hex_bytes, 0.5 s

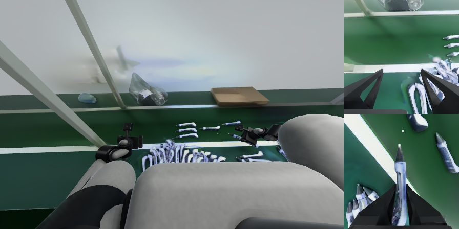R 503 624 362, -11 96 26, 54 -16 82, 23. L -238 536 314, -2 71 70, 100 1 2, 89. Base. Camera 701, 0 71 70, 100 1 0

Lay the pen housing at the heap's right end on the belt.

B057808A38948D5521CCA800800800800800800029800800800
